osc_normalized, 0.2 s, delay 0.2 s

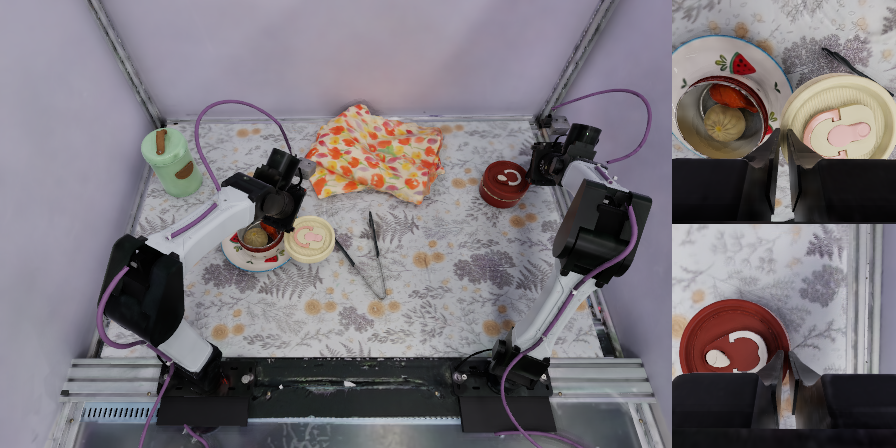R 487 -462 80, 73 1 -69, 0 -100 -2, 7. L 319 142 120, 44 -20 -88, -43 -90 -1, 8. Camera -176 19 937, 52 2 -86, 0 -100 -2

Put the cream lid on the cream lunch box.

[0.000, 0.000, 0.000, 0.000, 0.000, 0.000, 1.00, 0.006, 0.030, -0.003, 0.005, 0.003, 0.003, 1.00]
